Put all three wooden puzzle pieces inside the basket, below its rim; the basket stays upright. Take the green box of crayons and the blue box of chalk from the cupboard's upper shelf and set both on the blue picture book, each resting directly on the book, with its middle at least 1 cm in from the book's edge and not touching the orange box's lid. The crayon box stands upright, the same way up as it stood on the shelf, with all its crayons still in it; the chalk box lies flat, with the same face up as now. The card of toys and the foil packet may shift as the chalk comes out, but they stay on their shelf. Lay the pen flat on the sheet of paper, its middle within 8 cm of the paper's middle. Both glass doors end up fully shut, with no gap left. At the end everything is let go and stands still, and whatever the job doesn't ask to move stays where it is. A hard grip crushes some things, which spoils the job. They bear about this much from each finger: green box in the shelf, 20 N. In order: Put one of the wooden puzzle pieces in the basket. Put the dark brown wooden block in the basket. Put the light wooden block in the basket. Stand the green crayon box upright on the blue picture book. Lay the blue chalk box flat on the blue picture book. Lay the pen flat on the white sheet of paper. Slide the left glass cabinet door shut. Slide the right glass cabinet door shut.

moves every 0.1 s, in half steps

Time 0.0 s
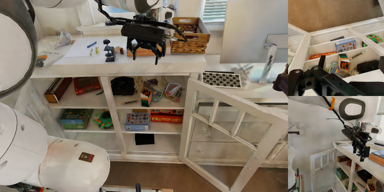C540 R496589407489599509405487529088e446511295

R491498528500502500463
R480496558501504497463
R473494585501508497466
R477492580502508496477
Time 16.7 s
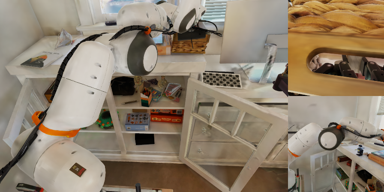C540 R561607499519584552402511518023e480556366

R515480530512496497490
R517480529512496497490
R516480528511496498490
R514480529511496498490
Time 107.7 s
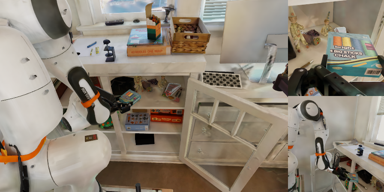C540 R467652429560530574578499438081e434520340

R484360484499498505490
R490356483499496505490
R495342484496494505490
R499326487497494506490
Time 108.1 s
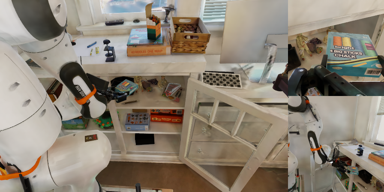C540 R465633428559530575579498439081e442512318

R505314488499492505490
R506358487500494504490
R506360487500492504490
R506360494499492505490
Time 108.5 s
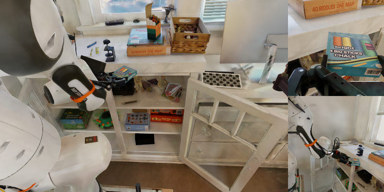C540 R466612428557531576581498441081e449512294

R507344505499490505490
R513344543500486504490
R518348579503482505490
R521390604500482504490
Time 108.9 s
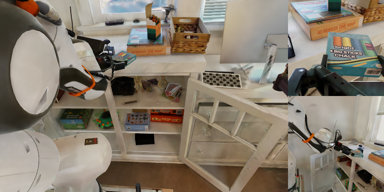C540 R467592432552531580584500445081e452514282

R521430615498484504490
R519462623497484502490
R512482609496486500490
R511490614498486501490
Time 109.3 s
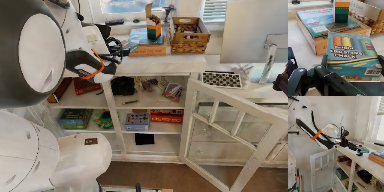C540 R470586443548531582586499449081e452513290

R509490620499486503490
R509486627499486503490
R509486611499488503490
R509486615502488503490
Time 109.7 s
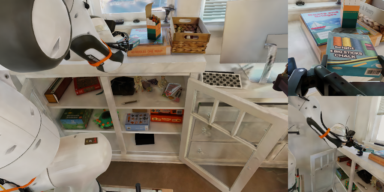C540 R472586455545532583588499452081e450511303

R508486618502486503490
R511484626502484503490
R511486610499486503490
R510486612499486503490
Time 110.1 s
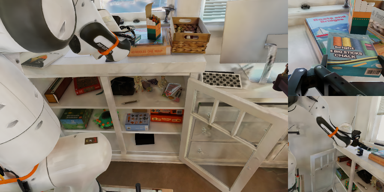C540 R474585468541532585590499457081e448512315

R509486615499486503490
R511484623501486502490
R511486607501488502490
R512496609499488503490
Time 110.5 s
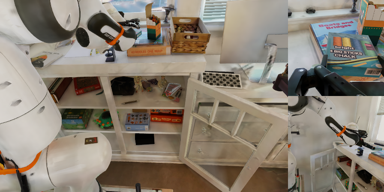C540 R475584480538531587592500460081e446514327

R515504609498488501490
R518508607498488501490
R517506589498490501490
R513518571497492502490
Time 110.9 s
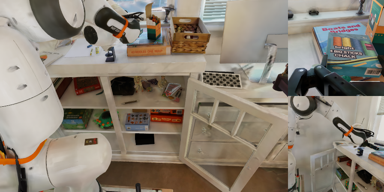C540 R477587491535531588593499463081e444518339

R508524553498492504490
R506526543499494503490
R507522535499494503490
R506516531
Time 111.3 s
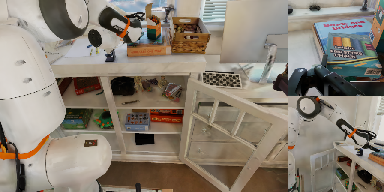C540 R477592495534532589594499465081e443521344

R507506528
R505502525
R506502522
R505504520
